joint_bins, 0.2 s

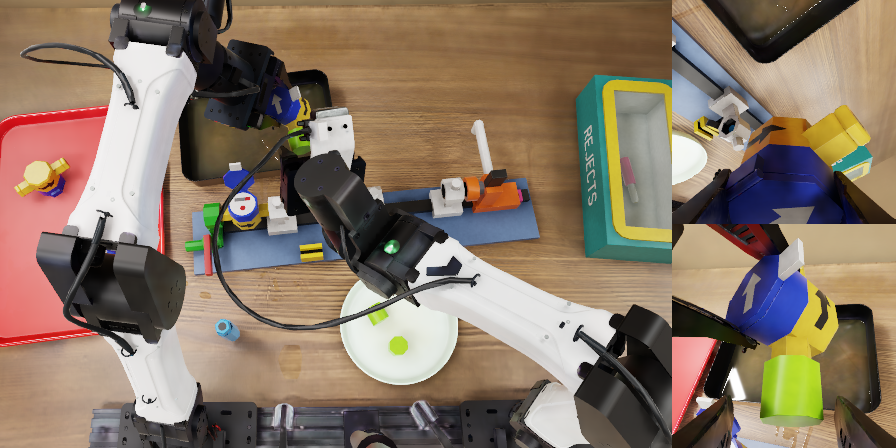R joints 50 93 63 -1 22 29, 353 79 223, 80 38 -46, 29 -92 -25, 50. L joints -10 116 120 -81 26 -77, 412 109 240, 14 -48 -87, 89 -32 32, 46. Camera 24 35 906, 31 0 -95, -1 -100 0

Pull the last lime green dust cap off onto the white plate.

127 132 129 128 128 127 136 128 127 128 129 128 128 90
